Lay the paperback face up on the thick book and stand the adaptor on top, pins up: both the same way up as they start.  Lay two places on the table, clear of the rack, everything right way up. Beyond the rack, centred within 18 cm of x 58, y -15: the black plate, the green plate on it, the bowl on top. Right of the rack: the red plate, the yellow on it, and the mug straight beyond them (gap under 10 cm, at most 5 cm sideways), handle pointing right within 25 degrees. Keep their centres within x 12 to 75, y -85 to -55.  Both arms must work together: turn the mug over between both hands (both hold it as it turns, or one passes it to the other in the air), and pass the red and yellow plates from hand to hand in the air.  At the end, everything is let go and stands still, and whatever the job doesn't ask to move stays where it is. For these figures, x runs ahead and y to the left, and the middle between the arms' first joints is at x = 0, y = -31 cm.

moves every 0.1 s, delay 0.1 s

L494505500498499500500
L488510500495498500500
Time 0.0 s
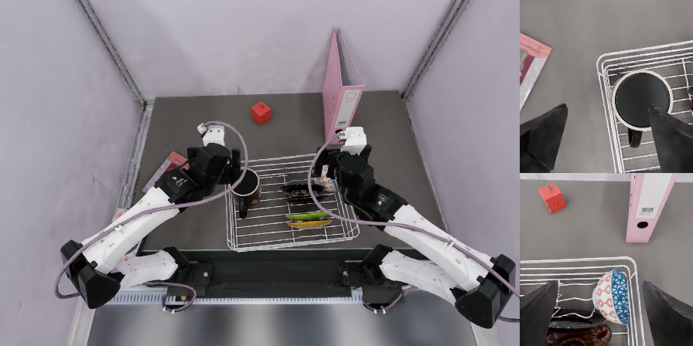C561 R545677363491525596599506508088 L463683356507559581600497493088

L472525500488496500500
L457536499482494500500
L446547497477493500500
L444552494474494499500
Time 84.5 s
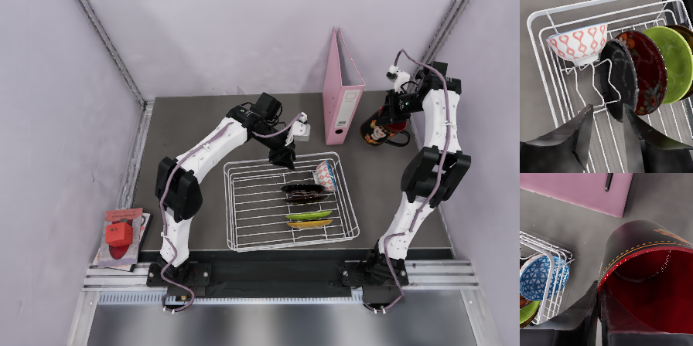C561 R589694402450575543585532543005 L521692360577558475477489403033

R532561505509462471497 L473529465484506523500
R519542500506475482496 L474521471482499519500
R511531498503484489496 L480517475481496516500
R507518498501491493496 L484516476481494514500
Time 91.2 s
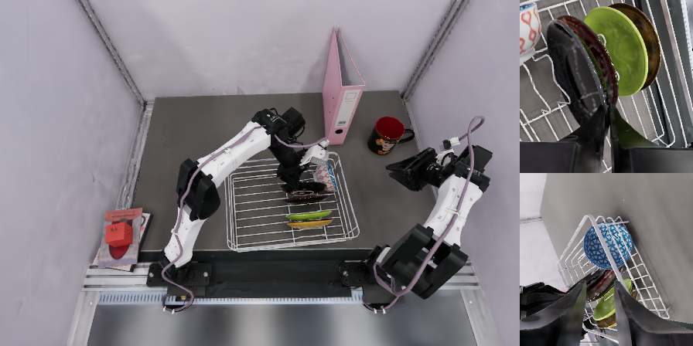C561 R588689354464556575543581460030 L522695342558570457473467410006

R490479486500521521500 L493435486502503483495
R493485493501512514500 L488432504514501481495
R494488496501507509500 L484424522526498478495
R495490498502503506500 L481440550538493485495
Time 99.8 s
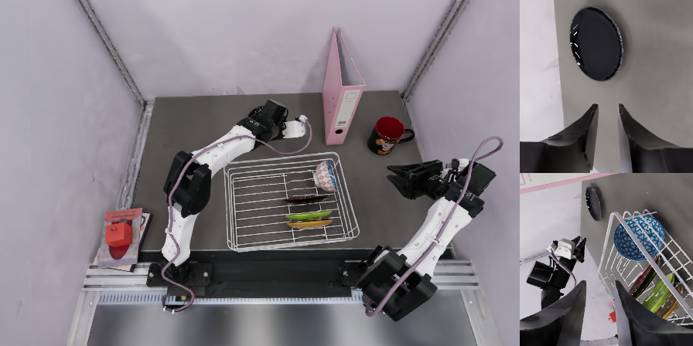C561 R585683349471549582515587453030 L500705405529573562513561422022

L521486393465521495500
L521497389464521495500
L522503388464520495500
L522510390464519495500
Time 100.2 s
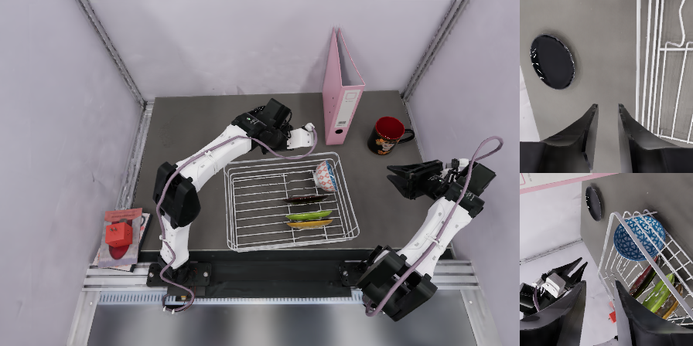C561 R585683349471549582515587453030 L507696379544583534501538407022

L520518391464518496500
L515524402466516498500
L512524414470514499500
L508518435476511500500
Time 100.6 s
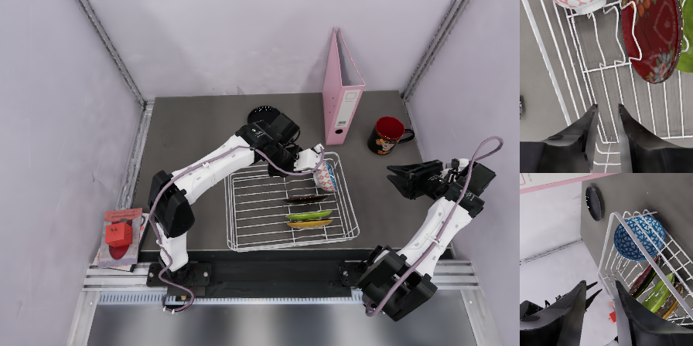C561 R585683349471549582515587453030 L514697352552585504487513402022

L504514450482508500500
L501510465487506501500
L498509473490504501500
L497509479492503502500
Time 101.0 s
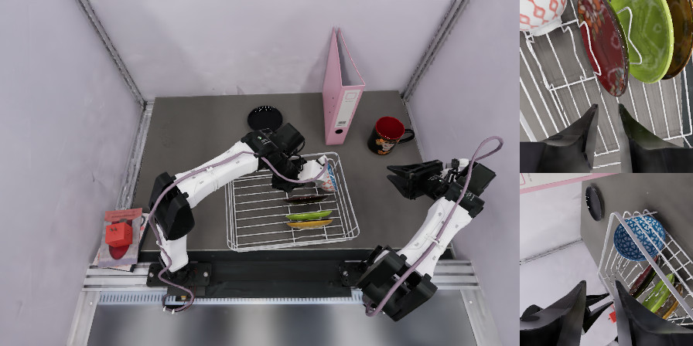C561 R585683349471549582515587453030 L517698343554584491481501402022

L496509480492503502500
L496509481493503502500
L496509481493503502500
L496508484494503502500
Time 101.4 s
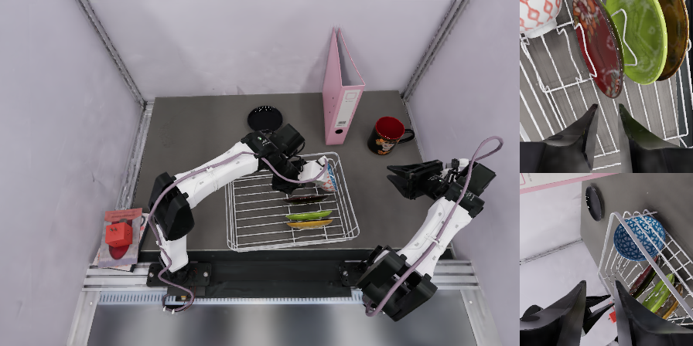C561 R585683349471549582515587453030 L517699341554583488481499402022

L497504489496502502500
L498501495
L499501498
hold
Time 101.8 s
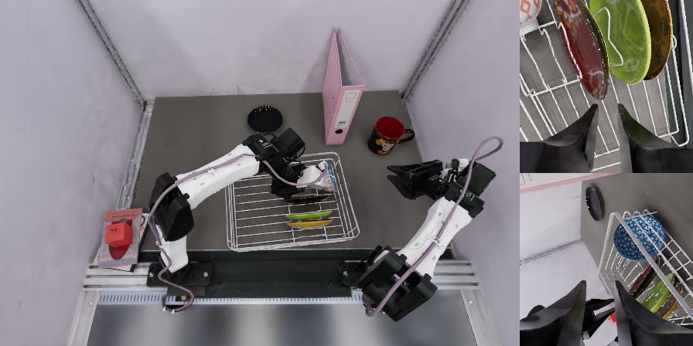C561 R585683349471549582515587453030 L516700337552584484479494402022

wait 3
L504506501
L507511500
L511518500500499500500
L514523500
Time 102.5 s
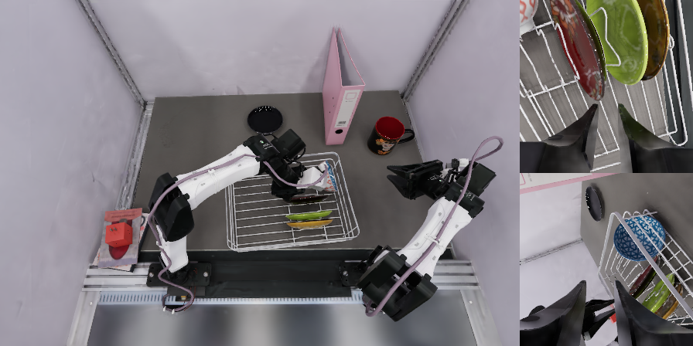C561 R585683349471549582515587453030 L516701336552584483478493403022

L516524502
L517525504
L516524505
L514524506
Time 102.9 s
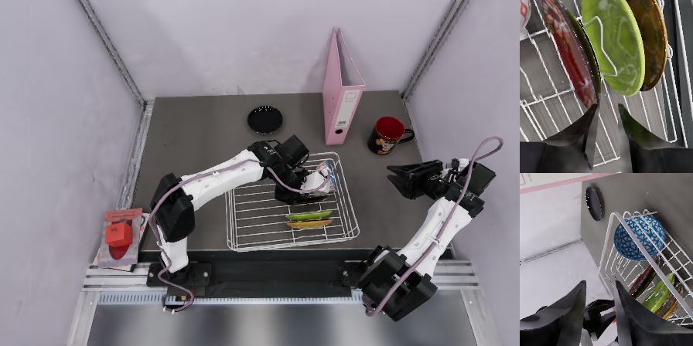C561 R585683349471549582515587453030 L519704334553583482478493403022

L510521506
L507518506
L505515506
L504514507
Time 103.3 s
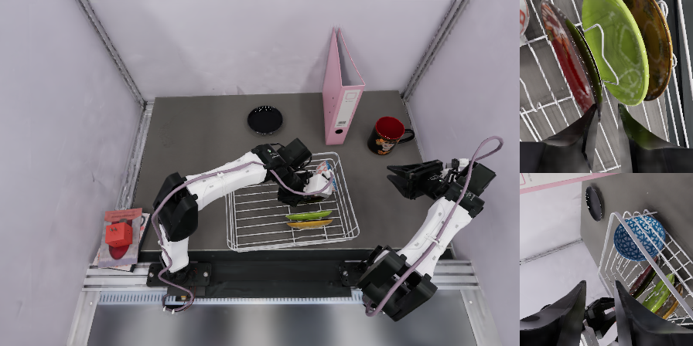C561 R585683349471549582515587453030 L521707334553583482478493403022

L504514506
L503514506
L503513506
L501509505
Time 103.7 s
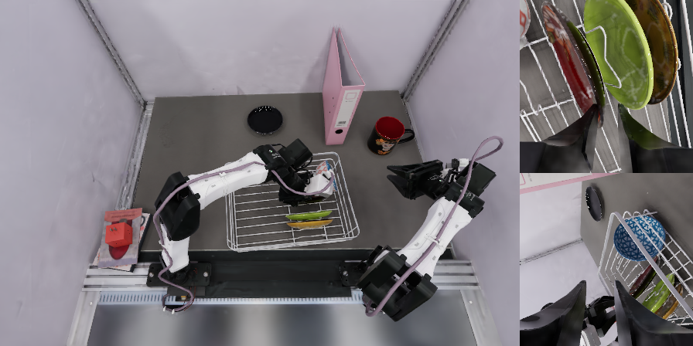C561 R585683349471549582515587453030 L522709335553583482479493403022

L500503504
L500499503
L499498501
L499498501
